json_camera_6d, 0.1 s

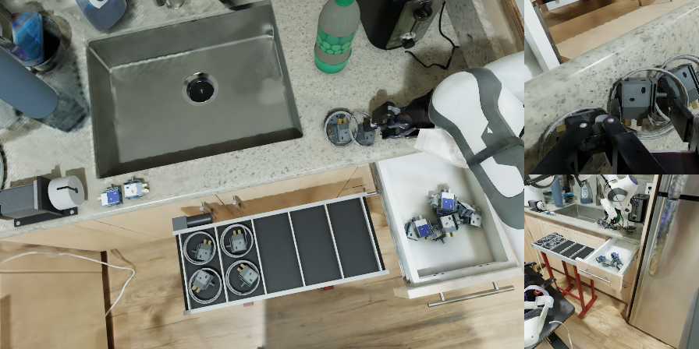R 260 -99 836, -50 17 85, -86 -25 -45, 52. Camera 850, -6 -26 -97
{"arm": {"position": [0.260, -0.099, 0.836], "rotation": [-0.135, 0.953, -0.271, -0.856, -0.250, -0.452], "gripper": 0.052}}

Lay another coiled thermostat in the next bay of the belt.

{"arm": {"position": [0.251, -0.097, 0.855], "rotation": [-0.142, 0.957, -0.253, -0.863, -0.244, -0.442], "gripper": 0.051}}
